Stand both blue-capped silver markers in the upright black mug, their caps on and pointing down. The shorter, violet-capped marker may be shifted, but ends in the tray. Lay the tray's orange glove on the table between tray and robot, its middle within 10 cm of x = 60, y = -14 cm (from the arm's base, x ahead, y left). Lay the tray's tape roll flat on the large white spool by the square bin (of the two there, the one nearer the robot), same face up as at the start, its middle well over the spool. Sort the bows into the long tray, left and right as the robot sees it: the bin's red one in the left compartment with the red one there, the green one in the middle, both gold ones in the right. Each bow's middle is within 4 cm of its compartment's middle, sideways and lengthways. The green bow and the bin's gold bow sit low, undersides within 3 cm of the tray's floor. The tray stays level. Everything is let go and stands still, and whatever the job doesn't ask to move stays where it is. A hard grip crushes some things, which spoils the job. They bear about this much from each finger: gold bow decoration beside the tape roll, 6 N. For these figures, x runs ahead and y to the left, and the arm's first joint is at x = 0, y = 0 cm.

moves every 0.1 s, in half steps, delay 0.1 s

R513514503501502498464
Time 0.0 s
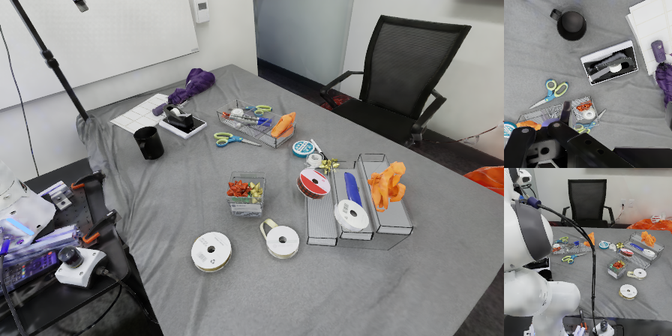C543 R384529449516598514453495588088e307474342

R526528506501504496464
R545548511501506493467
R559564513502508491477
R565566512500510490486
R568570512500512490500
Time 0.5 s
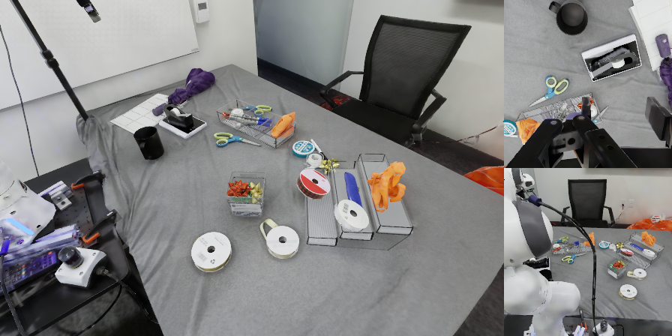C543 R389536451518597514455495589055e308473344

R569570513502512488500
R571570515502512488500
R552550509500510490500
R552550509500510490500
R557552513500510490500
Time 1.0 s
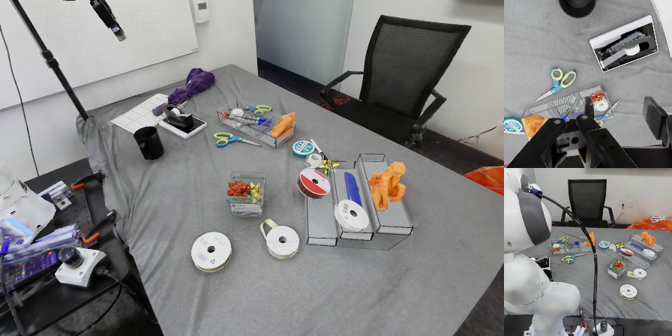C543 R399549454523596514459497591052e313471350

R565560515502512488500
R551548511500510490500
R554552511500510490500
R557554513500510490500
R565562515502510488500
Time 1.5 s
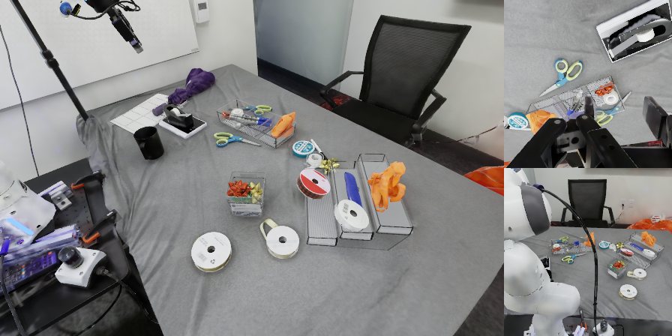C543 R409559456529595513464498593052e319470356

R551548511502508491500
R552552512504508493500
R557554513502510491500
R564562517503510490500
R548548514501508493500
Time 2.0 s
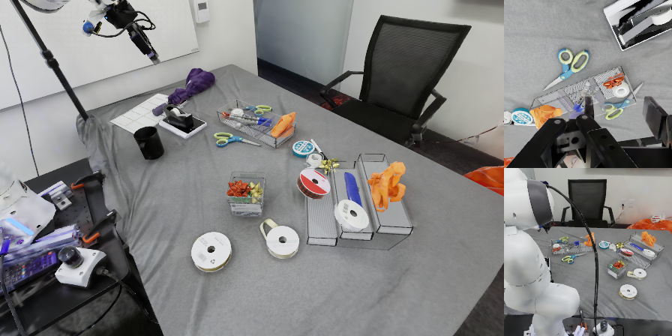C543 R418569458535593512468499595052e328469362

R551552516502508494500
R559552520504510493500
R568558525505510491500
R555544522505508494500
R555550525505508494500
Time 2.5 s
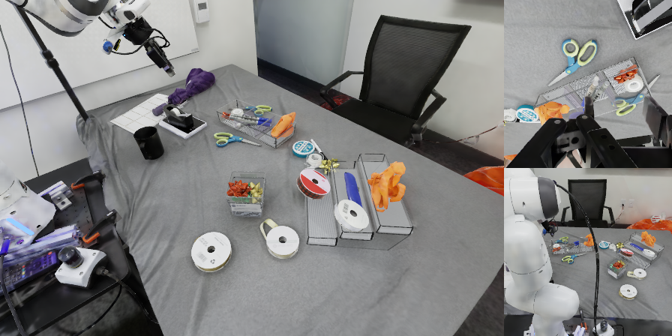C543 R427580459540591511473501596052e339470368

R561552527504508493500
R568560528505510491500
R554546526505508494500
R559550526507508495500
R565552525505510494500
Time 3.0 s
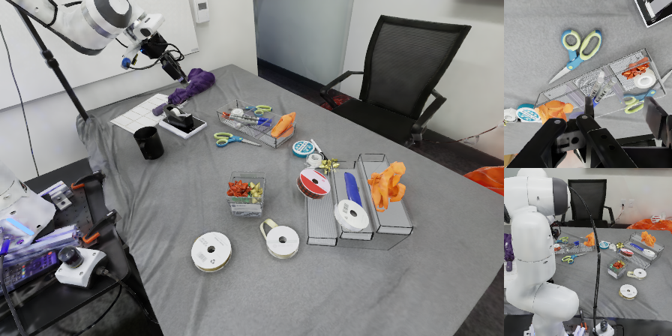C543 R436591461545589509477502597052e353473373

R575560526505510491500
R558548524505508494500
R558552527505508494500
R561556530505508494500
R568562531505508491500
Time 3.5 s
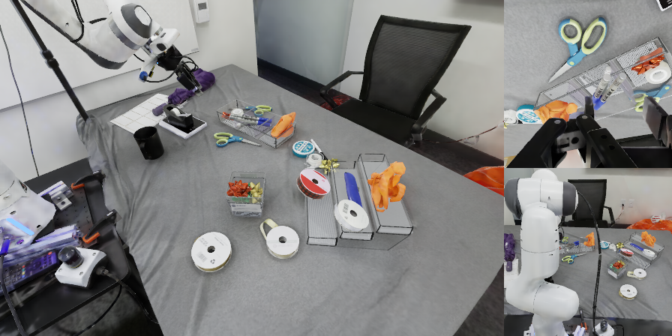C543 R445601463549587508482501598052e365479377

R554548526504506493500
R556552526504508493500
R558550527505508491500
R561550527503508490500
R556546523502508491500
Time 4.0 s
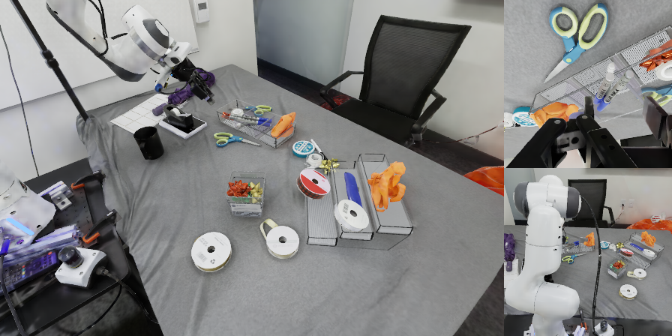C543 R454611466552585507486500599052e375486383

R550542521502506491500
R544532519502506491500
R538524516501506493500
R534518515501504493500
R531514513501504493500
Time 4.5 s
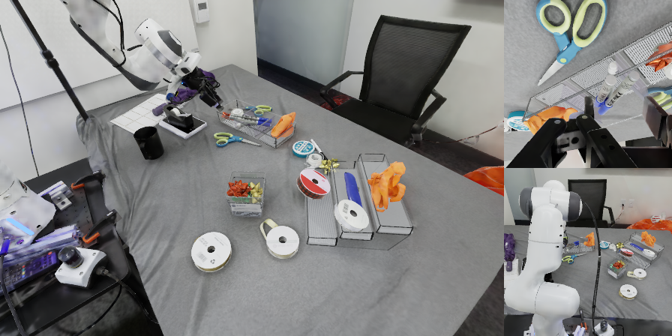C543 R460619468554584507489499599052e380493387

R529512509501504493500
R525510508499504494500
R523508506499504494500
R523508506499504494500
R522506505499504494500
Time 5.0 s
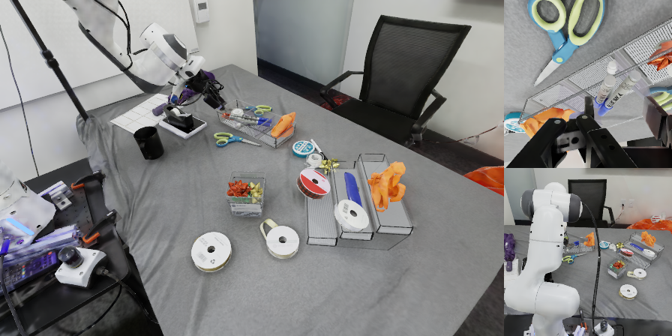C543 R463621469555583507490499599052e383496389

R517502504499502494500
R515500504499502494500
R513498503499502494500
R512496502499502494500
R512496502
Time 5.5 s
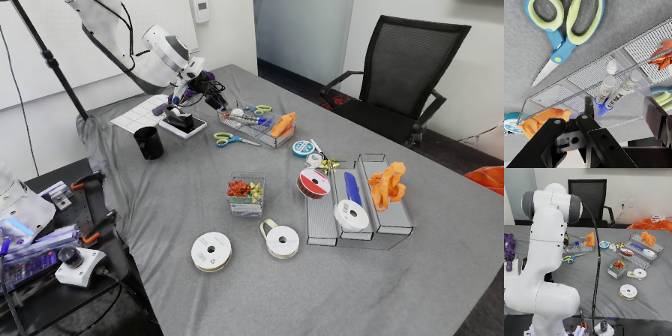C543 R464622470556583507490498600052e383497389

R509498502
R506498502
hold
hold
hold
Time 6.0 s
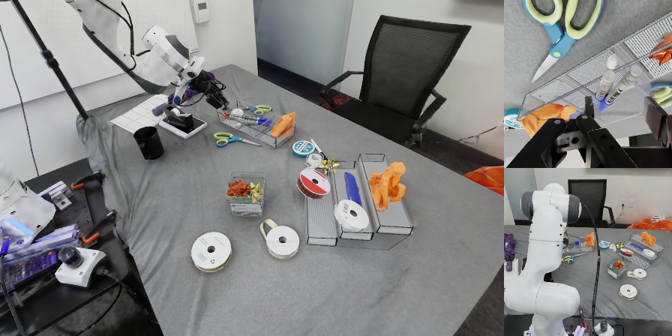C543 R466622470558581506491499600052e383497390

hold
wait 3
R501518496500498500472
R504534493500496500472
R502532494499496502475
R508534499500496503485
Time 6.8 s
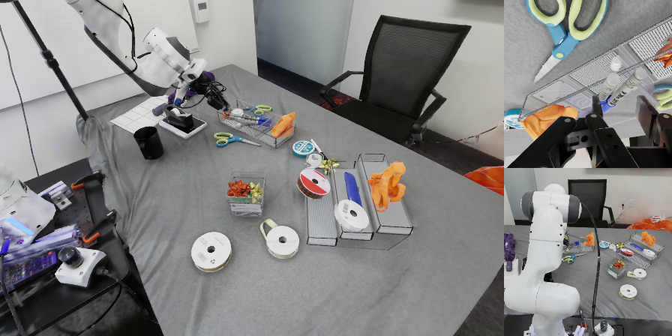C543 R466624469558581505491500600035e384498391

R512530507503498503495
R517526511
R515526513
R511520512
R510518513
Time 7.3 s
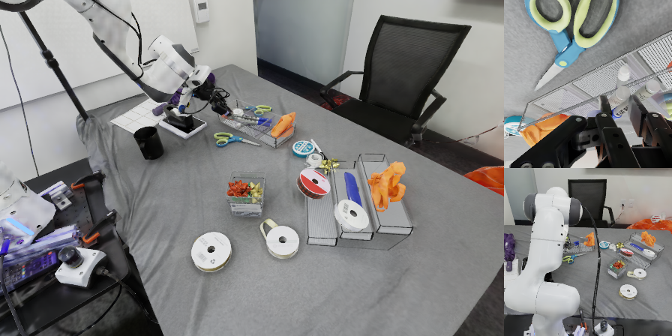C543 R468629468558581504491501600024e386502392

R508516512
R510516510
R510516510
R507514511
R504508511
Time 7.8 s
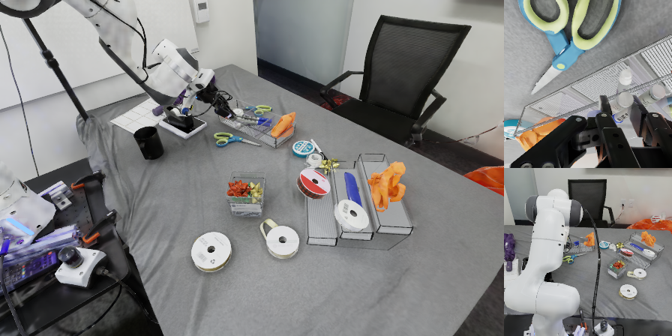C543 R470632468558581505491501600024e388504393

R501504511
R500502510
R498500509
R496502507
R499502504
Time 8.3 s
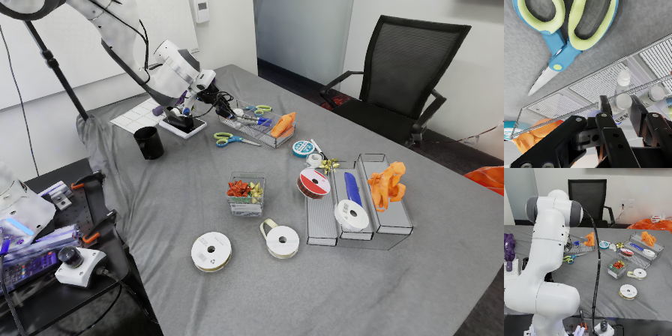C543 R471633469558581505490500600024e389505393

hold
hold
hold
hold
R500498500500500500476
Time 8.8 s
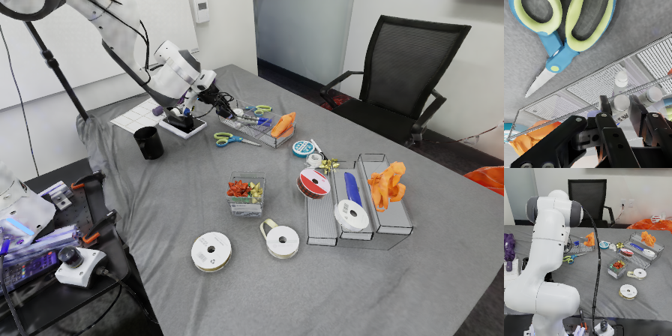C543 R471633469557582507490499599024e389505393

R500498500500500500476
R500500500500500500479
R498500499500500500487
R498500499500500500487
R498500499500500500487
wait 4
R481492498
R464484496
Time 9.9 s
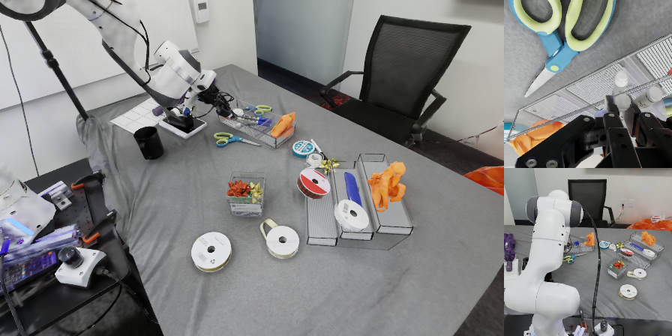C543 R471633470557582507490499599013e388505393

R445474491
R429466483497502500490
R415454474497508500490
R406442466497512500490
R411412460496510499490
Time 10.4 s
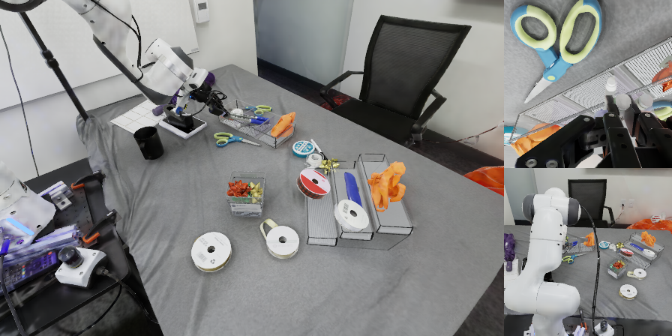C543 R463631471557582508490497599013e384501393

R420386455494508498490
R418376445493506502490
R411380434492504506490
R402404427488498518490
R399426421485494527490
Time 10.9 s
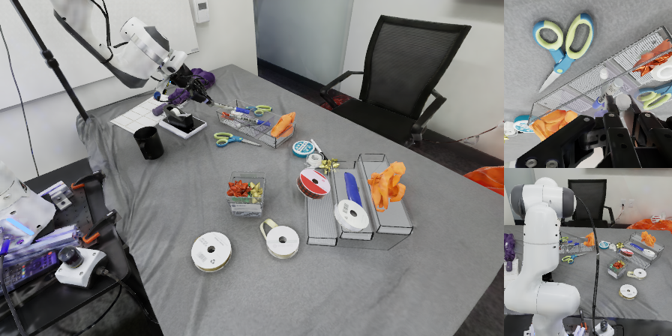C543 R449614468556583508493495600013e373487387

R418448430485492527490
R420456431488490527490
R417458434488490527490
R409456435489490529490
R429464444491492521490
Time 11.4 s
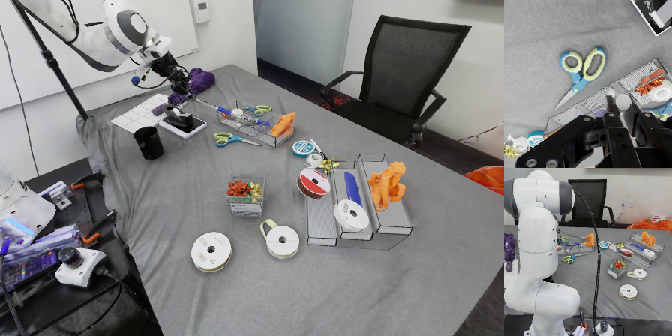C543 R435604461540591506491498600013e361478378

R428462443489490519490
R422462438489490522490
R411458434488490527490
R431466443489490519490
R428462443489490519490
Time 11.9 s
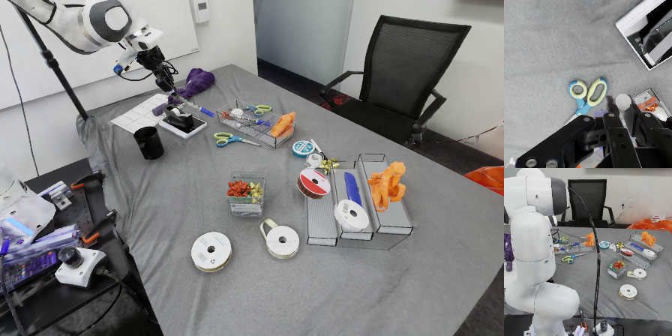C543 R423598455526596505487498599013e350473373

R419462441489490522490
R408460439490488528490
R426466452493490521490
R420464452493490521490
R414464450492488525490
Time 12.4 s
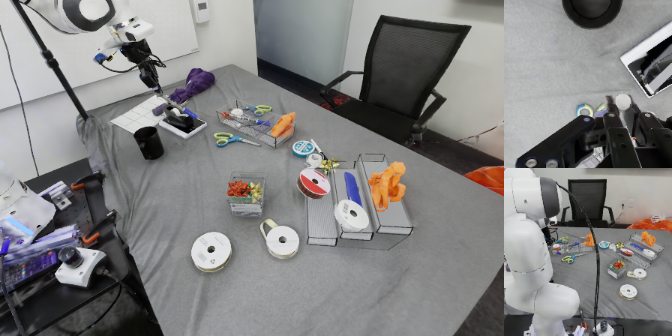C543 R413591449514599502484500599013e338470368

R408462448493488528490
R424466457494490523490
R431468461496490520490
R436474465498490519490
R439480467498492519490
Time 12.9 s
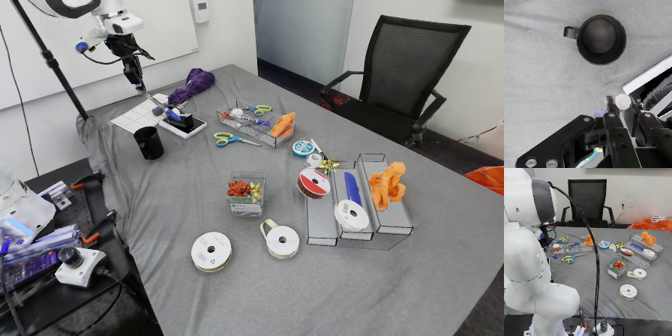C543 R402586443502600499480501598013e330469363

R443482471499492517490
R449484474497492516490
R454486477499492514490
R458488481498494512490
R460490482500494513490
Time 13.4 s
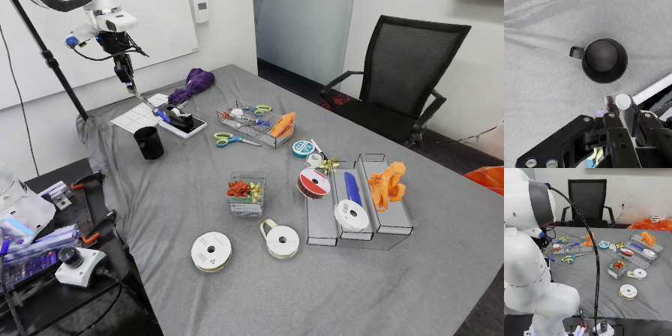C543 R397583440495600498478501598013e326469361

R460490482500494513490
R458488481500492513490
R463490482501494511490
R467490486501494508490
R471494489501494508490
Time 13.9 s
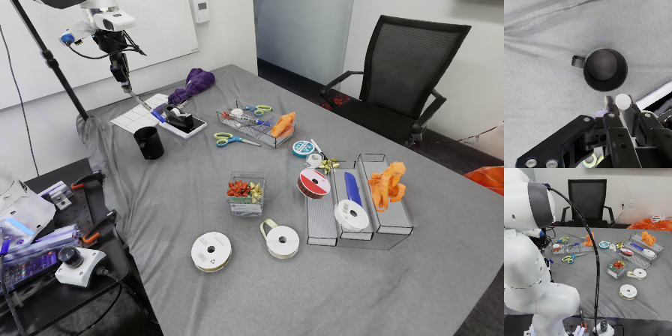C543 R394582439492600497478501597013e325469360

R471496489501494508490
R472496490501494508490
R473496488499494507490
R479496491501496506490
R487496494
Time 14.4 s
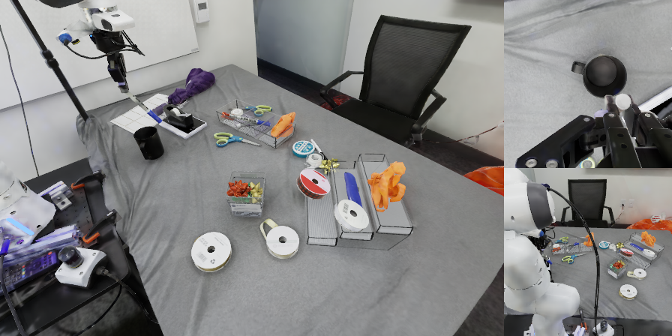C543 R392581438489599497476500597013e324469359

R493498496
hold
hold
hold
hold
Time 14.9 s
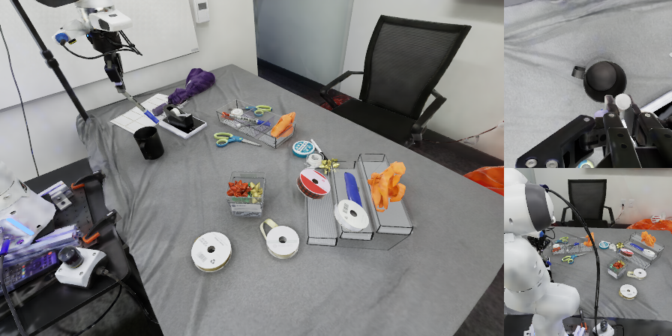C543 R390581437488599497475500597013e323469358

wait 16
R483508499
R462516492
R443538487
R431556479
R443548478
R464560481501502493490
R484572484501502493490
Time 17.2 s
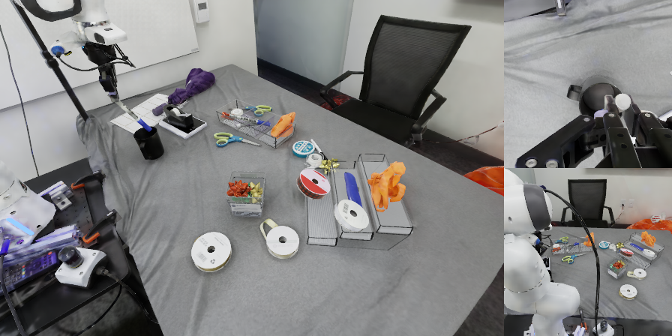C543 R382588436486599496474500597013e322469358

R495558488502504494490
R496558492
R500556497
R500556500
R500554500
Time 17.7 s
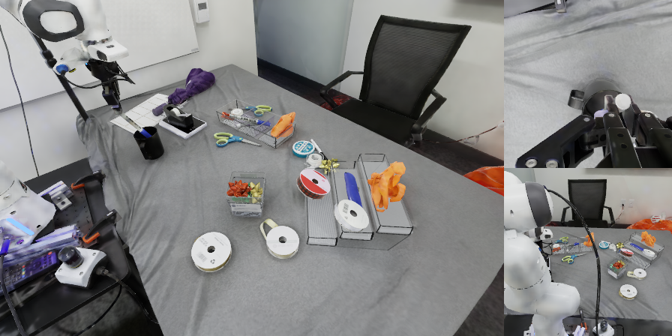C543 R381598435488599497474499597013e325469360

R498540499
R500524497
R501512496498502496523
R501504496498502496523
R502502494498500496522
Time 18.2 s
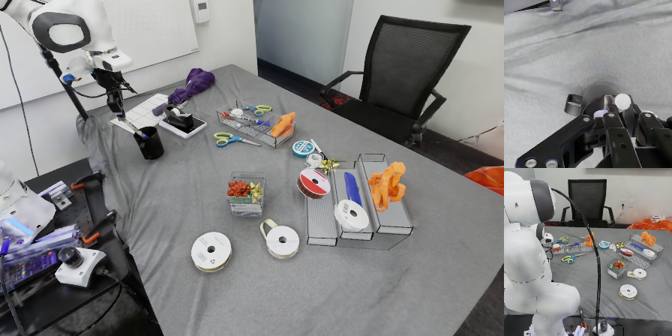C543 R381604435487599498475499597018e329469363

R502502494498500496513
R502502494498500496505
R504502493
R501502493
R501502493
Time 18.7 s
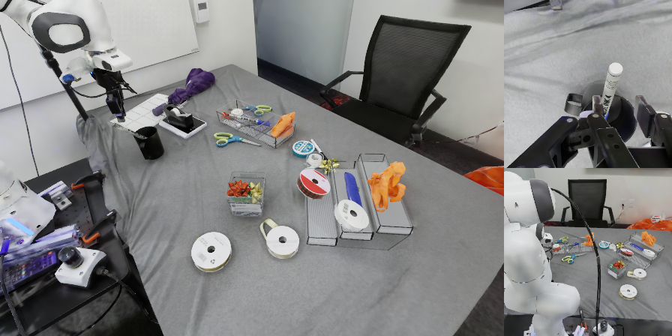C543 R381604435488599497475500597036e329469363

R501500496
R501498496
hold
hold
R501480498
R503462500
